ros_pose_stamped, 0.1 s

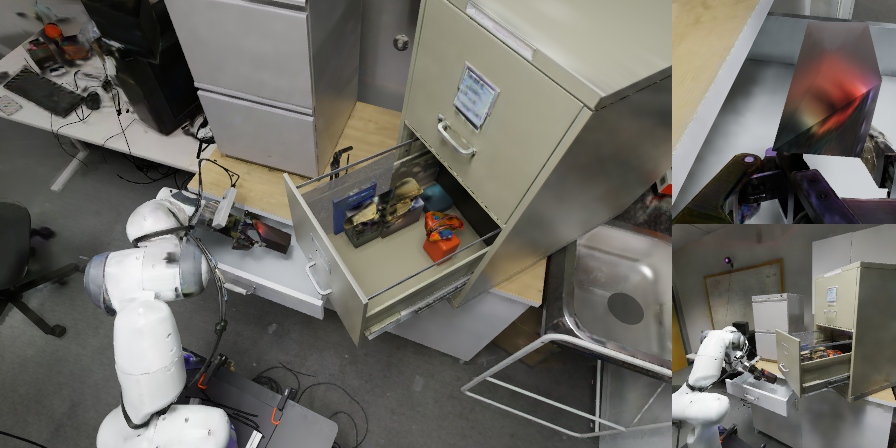R 576 152 -7, 25 -83 -50, -96 -27 -3, 38. Camera 88 -346 1102, 49 23 -84, 42 -91 -1
pose: {position: {x: 0.5762, y: 0.1517, z: -0.0073}, orientation: {x: 0.685, y: -0.531, z: 0.406, w: 0.290}}
gripper: {position: 0.0381}

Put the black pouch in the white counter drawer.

pose: {position: {x: 0.5794, y: 0.1527, z: -0.0699}, orientation: {x: 0.679, y: -0.527, z: 0.427, w: 0.282}}
gripper: {position: 0.0000}
